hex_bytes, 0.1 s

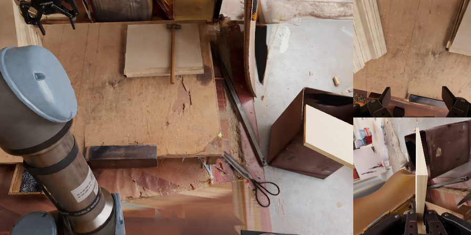R 464 613 182, -4 49 87, -29 83 -48, 12. L -357 616 632, 6 98 -20, 96 0 28, 87. Camera 909, 1 88 47, 100 -1 0

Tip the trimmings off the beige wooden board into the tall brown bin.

800800800800800800FFD80080080080080080000A
